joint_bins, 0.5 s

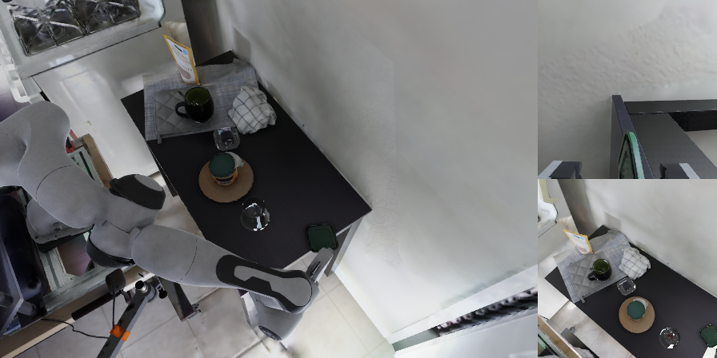R joints -72 86 30 -54 60 120 5, 565 -530 21, 91 35 -21, -20 -5 -98, 43. Camera 236 -742 1097, 26 43 -87, 85 -53 0

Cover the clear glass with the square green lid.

126 132 132 128 131 128 123 141
